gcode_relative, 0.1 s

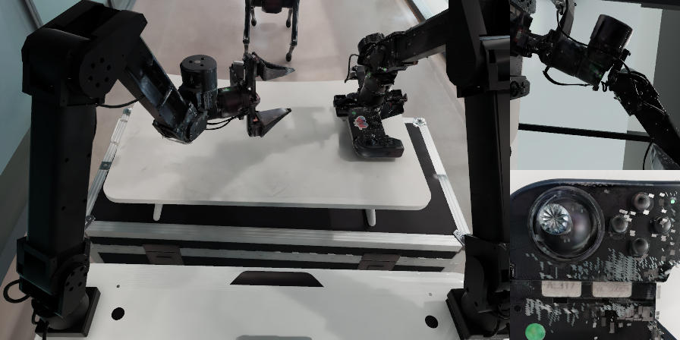R 508 -242 21, 33 -5 -94, 2 -100 6, 86. L 395 -33 182, 35 -93 -3, 10 0 100, 88. Camera -198 33 619, 66 -1 -75, 1 -100 1

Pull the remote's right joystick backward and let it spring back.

T1 G91 G1 X-0.9 Y0.4 Z9.8 A0.1 B-0.7 C0.0 S87.8
